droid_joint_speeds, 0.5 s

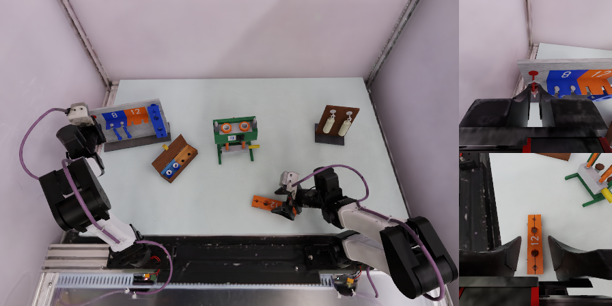R joints 20 63 8 15 -48 -32, 174 -122 51, 23 88 -42, 97 -25 0, 62. L joints 32 94 40 40 20 6, 412 496 150, 96 19 -21, 19 -98 -1, 14. Camera -179 16 960, 51 2 -86, 1 -100 -1

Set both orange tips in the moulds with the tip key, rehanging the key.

[0.00, 0.08, -0.03, 0.11, 0.00, 0.00, 0.25, 0.00, 0.00, 0.00, 0.01, 0.00, 0.00, 1.00]
